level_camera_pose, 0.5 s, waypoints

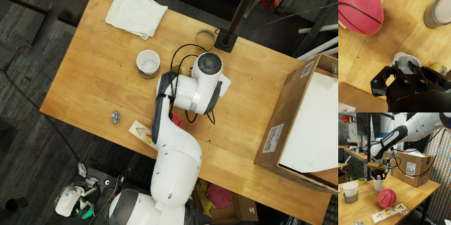R 113 1281 265, -1 100 0, -21 0 98, 39. Camera 1361, 0 99 13, 100 0 0
R528820316499600500479500598039

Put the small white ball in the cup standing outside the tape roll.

R528820317499600500479500598039
